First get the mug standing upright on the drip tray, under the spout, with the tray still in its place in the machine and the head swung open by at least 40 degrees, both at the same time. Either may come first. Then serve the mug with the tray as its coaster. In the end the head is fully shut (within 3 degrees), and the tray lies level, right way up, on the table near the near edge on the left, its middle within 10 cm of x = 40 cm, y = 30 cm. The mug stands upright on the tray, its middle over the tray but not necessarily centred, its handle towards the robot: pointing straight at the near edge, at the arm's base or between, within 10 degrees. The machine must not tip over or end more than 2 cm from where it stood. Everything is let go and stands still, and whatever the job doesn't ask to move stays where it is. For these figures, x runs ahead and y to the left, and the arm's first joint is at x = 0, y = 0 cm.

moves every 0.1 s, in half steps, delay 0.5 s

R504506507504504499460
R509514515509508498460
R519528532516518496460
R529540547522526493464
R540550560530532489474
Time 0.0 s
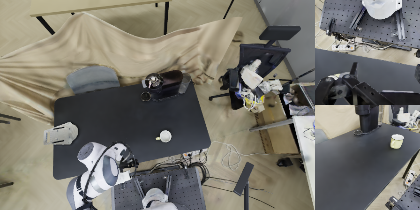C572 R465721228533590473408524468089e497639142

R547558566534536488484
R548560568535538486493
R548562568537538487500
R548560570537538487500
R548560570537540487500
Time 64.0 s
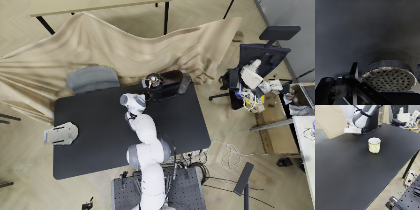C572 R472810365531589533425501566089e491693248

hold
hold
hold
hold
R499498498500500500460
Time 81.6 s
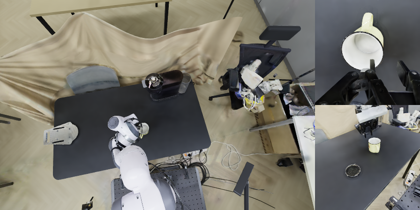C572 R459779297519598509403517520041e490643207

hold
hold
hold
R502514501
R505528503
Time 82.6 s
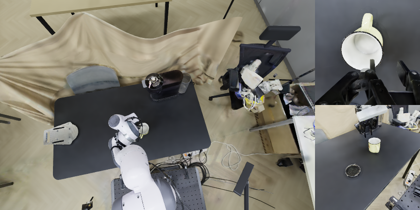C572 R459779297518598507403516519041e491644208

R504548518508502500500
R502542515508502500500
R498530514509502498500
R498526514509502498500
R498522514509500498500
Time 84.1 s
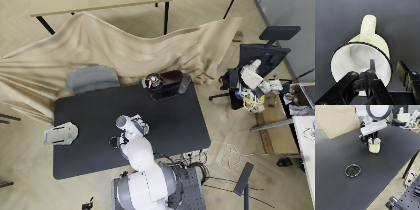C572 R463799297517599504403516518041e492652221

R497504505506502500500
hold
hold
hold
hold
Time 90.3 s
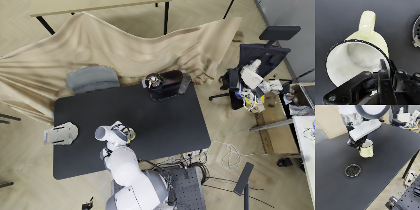C572 R433789282515598509402516487009e484647211

R426506460506470502492
R429506465505472503492
R433508470503474503492
R445510480503480503492
R456520488503484503492
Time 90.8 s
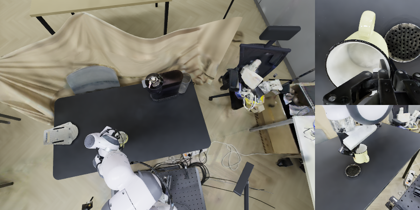C572 R419788274513598513406516470009e480646209

R464528497503488503492
R469534500501490504492
R473534501501492504492
R474530504503494505492
R478530507503496505492
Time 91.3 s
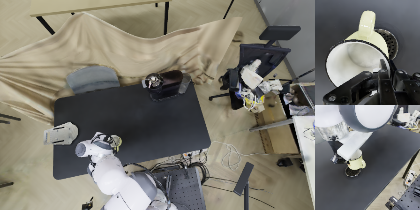C572 R409788266511598515411517458009e476647209

R480530507505498505492
R483532508505500505492
R483530508505500505492
R484526506504502507492
R484520506504502507492
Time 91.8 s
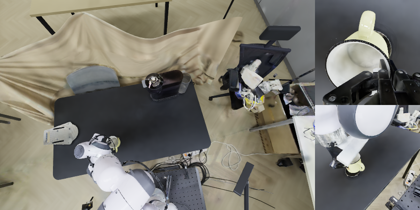C572 R406791265511598515413517453009e475649211

R484516506504502507492
R484512506505502505492
R484512506505502505492
R484512506505502505492
R488512505
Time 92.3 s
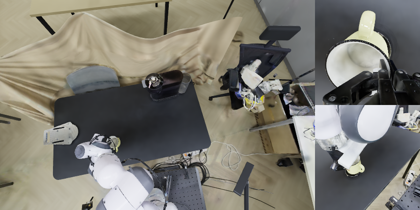C572 R406794265511598515414517453009e474650213

R493510502
R495506503
hold
hold
hold
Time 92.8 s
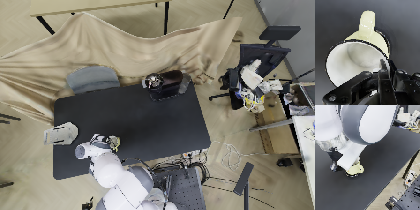C572 R405795266510598516413517453009e473651213

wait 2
R501500498500498500532
R502500499500498500532
R502502499498500499531
R503502497498500499521
R503502497498500499512
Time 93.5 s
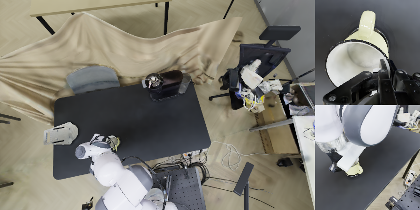C572 R404795266509598517413516454009e473651214

R503502497
R503502497
R503502497
R503502497
hold
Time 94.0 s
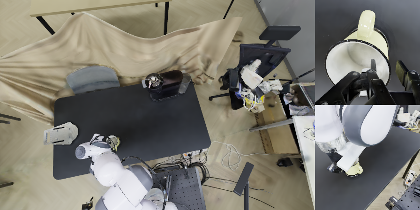C572 R404795266509598517413516454039e473651214

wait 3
R501486496
R500472494
R498444491
R497418489
R501388488
R507370487505498495500
R514368487505498495500
R520376487505498495500
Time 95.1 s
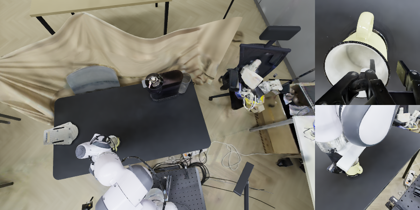C572 R403795265508599515412514454041e474650212

R524400488503498495500
R526422488503498495500
R523450490503498495500
R521472491503500495500
R519486492
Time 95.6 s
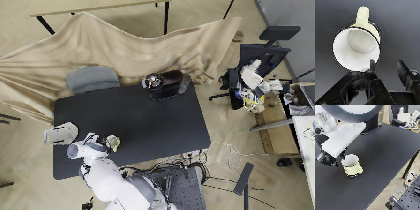C572 R400778265506599515412513454041e476645204

R517492492
R514492493
R512490495
R512488495
R507490496
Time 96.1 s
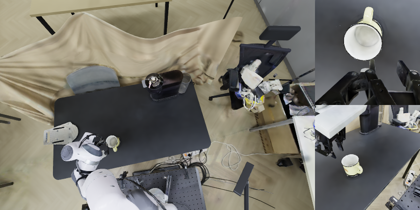C572 R401767264507598516413514453041e479640194

R505492497
R502496499
hold
hold
hold
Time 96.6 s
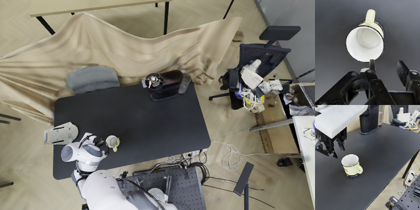C572 R402766264508598516413515454041e479640193

R498504501
R498502501
R498502501
R498502501
R496502501
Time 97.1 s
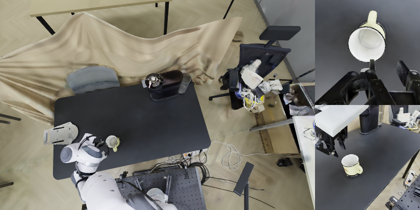C572 R403766263509598517413516454041e479639192

R496502501
R496502501
R496502501
R496502501
R496502501
R496502501
R496502501
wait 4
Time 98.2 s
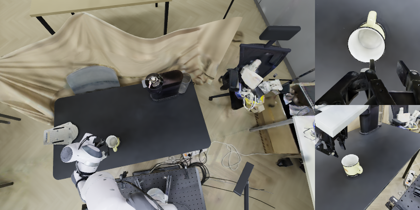C572 R403766263509598517413516454041e479639192

done
